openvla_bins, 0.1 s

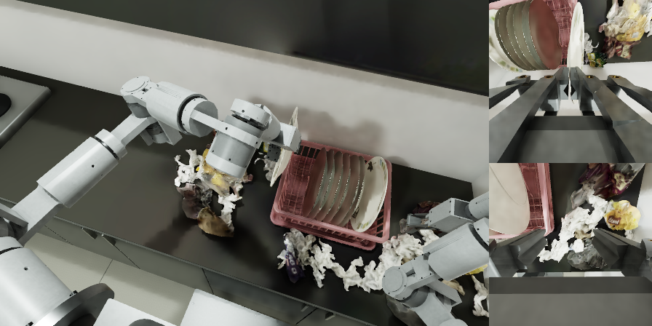R 484 189 798, 5 43 90, 95 26 -18, 67. L 109 -47 765, 29 7 95, -90 -32 30, 2. Camera 981, 0 -56 -83

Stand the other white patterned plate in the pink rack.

128 128 128 128 128 128 235 142 132 128 126 135 124 0
